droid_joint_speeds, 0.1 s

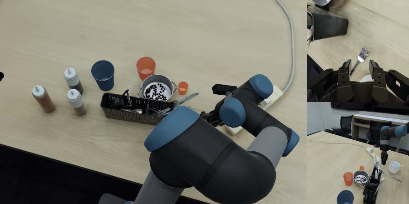R joints -196 -65 113 -112 -73 -54, 468 81 90, -32 39 -86, 48 -72 -50, 36. Camera -26 52 1360, 36 17 -92, 42 -91 0

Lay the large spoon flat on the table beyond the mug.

[0.50, -0.36, -0.28, 0.44, -0.68, -0.19, 0.57]
